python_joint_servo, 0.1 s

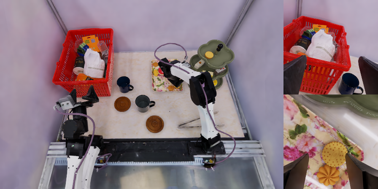R joints 26 128 100 -55 41 78, 439 -183 44, 36 -54 -76, -82 -57 2, 61. L joints -6 5 27 -3 -14 -10, 206 323 345, 94 15 31, 7 -97 25, 86. Camera -170 27 954, 49 3 -87, 0 -100 -4
right.servo_j([0.451, 2.229, 1.751, -0.962, 0.721, 1.370])
right.gripper.move(0.061)
left.servo_j([-0.096, 0.080, 0.476, -0.049, -0.240, -0.180])
left.gripper.move(0.086)

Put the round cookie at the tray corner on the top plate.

right.servo_j([0.455, 2.209, 1.755, -0.977, 0.700, 1.368])
right.gripper.move(0.062)
